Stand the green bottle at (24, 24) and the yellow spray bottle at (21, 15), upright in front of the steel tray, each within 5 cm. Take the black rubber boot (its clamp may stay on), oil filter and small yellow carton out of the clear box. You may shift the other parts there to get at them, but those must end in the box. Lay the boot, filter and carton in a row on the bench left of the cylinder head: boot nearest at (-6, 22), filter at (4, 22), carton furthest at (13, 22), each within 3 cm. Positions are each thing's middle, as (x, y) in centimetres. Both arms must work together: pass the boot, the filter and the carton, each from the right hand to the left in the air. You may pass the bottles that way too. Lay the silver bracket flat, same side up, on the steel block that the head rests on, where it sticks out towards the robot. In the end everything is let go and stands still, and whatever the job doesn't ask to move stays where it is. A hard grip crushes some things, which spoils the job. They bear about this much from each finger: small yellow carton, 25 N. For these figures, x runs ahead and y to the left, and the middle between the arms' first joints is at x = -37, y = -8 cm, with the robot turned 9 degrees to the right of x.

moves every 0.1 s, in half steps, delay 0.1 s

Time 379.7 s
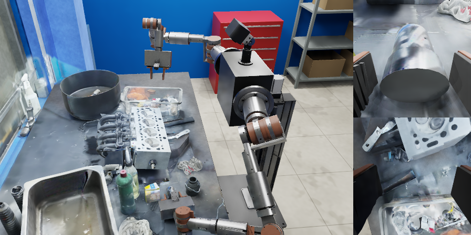C534 R473693626494594465401499515059e467671710 L495772485482538590598499520057e579720400

hold
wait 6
L500492498
L500486496
L501470490
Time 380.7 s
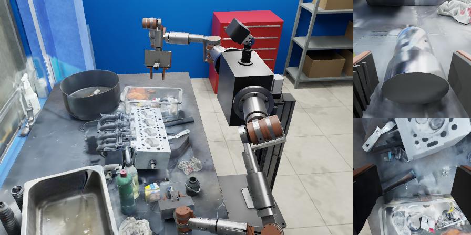C534 R473693626494594465401499515059e467671710 L495771486481538591598499520056e580720400

L504456484
L505440474
L508428465
L506432462
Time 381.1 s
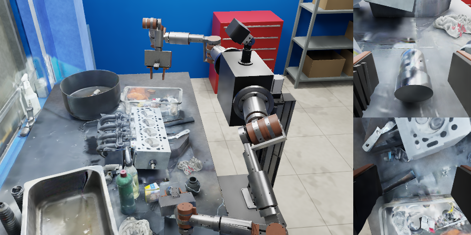C534 R473693626494594465401499515059e467671710 L496759481481538591598499520056e582715398

L506440466
L505456476
L502474484
L501488492
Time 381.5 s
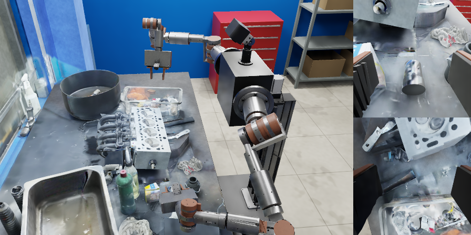C534 R473693626494594465401499515059e467671710 L497748475481538591598500520056e586710396

hold
hold
hold
hold
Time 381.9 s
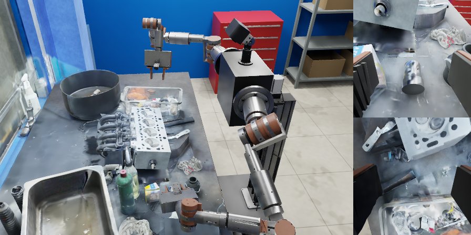C534 R473693626494594465401499515059e467671710 L497747475481538591598500520056e586710396

hold
hold
hold
hold
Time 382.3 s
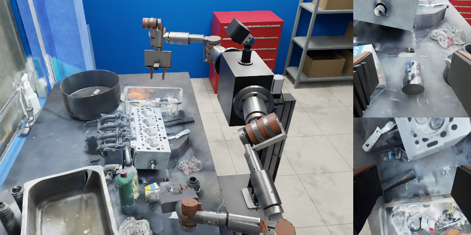C534 R473693626494594465401499515059e467671710 L497747475481538591598500520056e586710396

hold
hold
hold
hold
